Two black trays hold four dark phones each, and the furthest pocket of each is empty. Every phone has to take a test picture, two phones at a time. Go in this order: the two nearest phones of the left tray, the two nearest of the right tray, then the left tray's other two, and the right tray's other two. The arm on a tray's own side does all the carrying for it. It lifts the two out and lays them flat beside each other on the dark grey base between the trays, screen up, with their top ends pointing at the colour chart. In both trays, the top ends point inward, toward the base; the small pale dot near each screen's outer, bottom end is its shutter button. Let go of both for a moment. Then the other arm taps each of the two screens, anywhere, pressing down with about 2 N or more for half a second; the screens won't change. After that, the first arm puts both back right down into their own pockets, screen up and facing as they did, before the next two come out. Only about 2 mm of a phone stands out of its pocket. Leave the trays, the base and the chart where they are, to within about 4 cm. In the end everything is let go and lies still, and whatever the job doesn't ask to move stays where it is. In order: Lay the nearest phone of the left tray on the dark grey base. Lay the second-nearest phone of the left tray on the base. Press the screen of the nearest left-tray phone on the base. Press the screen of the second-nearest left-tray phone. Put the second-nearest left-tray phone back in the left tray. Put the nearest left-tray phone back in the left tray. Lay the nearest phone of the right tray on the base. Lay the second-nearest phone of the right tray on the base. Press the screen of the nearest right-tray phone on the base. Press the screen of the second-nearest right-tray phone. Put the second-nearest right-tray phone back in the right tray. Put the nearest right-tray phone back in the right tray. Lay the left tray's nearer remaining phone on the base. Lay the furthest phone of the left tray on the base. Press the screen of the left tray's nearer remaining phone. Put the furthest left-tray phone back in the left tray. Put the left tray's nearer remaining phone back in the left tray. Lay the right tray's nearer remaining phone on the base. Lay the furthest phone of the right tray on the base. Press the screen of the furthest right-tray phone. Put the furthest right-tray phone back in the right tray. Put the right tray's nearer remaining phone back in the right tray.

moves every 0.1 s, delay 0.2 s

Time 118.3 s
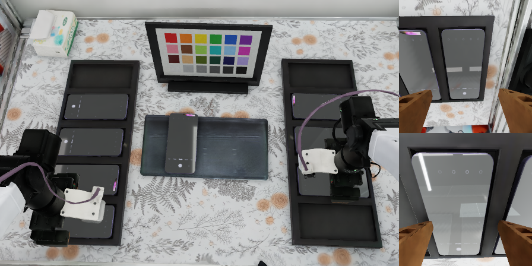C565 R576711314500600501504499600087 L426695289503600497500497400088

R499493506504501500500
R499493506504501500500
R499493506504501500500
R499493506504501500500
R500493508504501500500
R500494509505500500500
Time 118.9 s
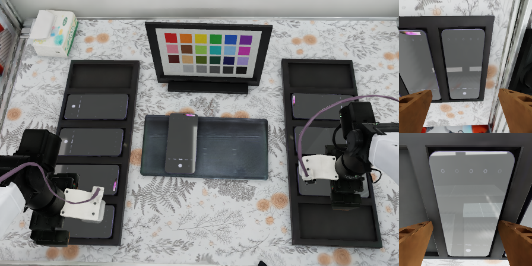C565 R576711312500600499504501600087 L426695289503600497500497400088

R500495508504500500500
R500496509504500500500
R500498508503500500500
R500498508
R500498508
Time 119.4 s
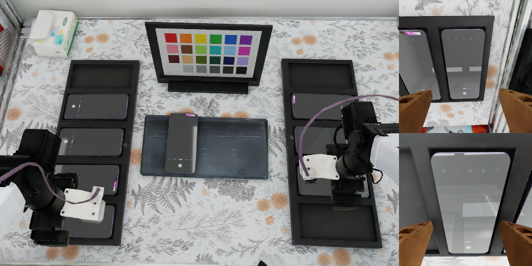C565 R576710312500600500505500600087 L426695289503600497500497400088

R500498507
R500498507
R500498507
R500499507
R500499506
R500500504
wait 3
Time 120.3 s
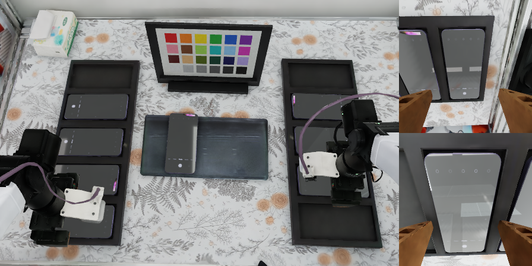C565 R576709314500600503505497600087 L426695289503600497500497400088

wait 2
R500502499
R500504498498499500500
R500505498
R500506497497499500500
R500508496496500499500
R500509496496500499500
R500509496496500499500
R501508496496500500500
R501508496496500500500
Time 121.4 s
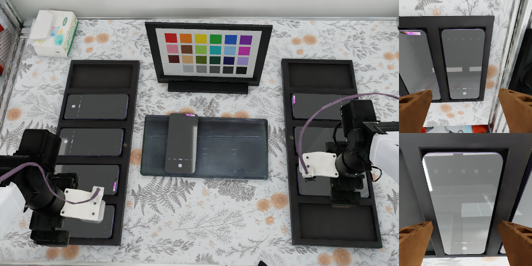C565 R576710314500600501505499600087 L426695289503600497500497400088

R501508495496500499500
R500508495496499499500
R500510495495499499500
R500500500500500500500
hold
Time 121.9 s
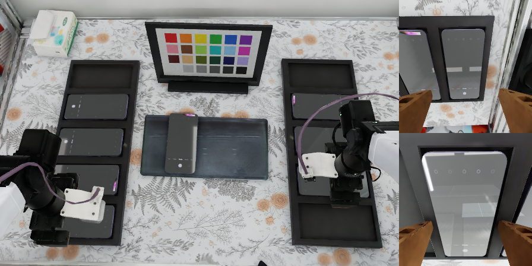C565 R576711313500600500505500600087 L426695289503600497500497400088

hold
hold
R500500500500500500475
R500501500500500500475
R500501499500500500486
R500501499500500500488
